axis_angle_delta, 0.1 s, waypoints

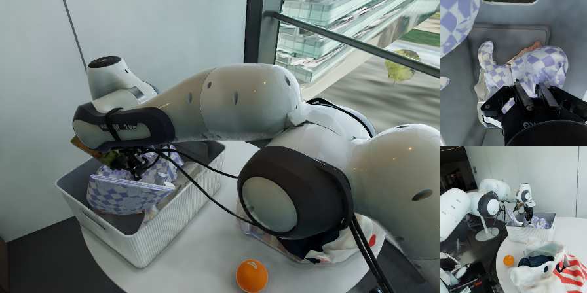R 710 373 112, 3 2 -100, 82 57 3, 36. Camera 77 340 706, 72 -27 -64, -35 -94 0

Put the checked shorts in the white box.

position: 0.1 -0.2 0.6; rotation: -0.78 0.42 -0.47 0.4; gripper: 0.0
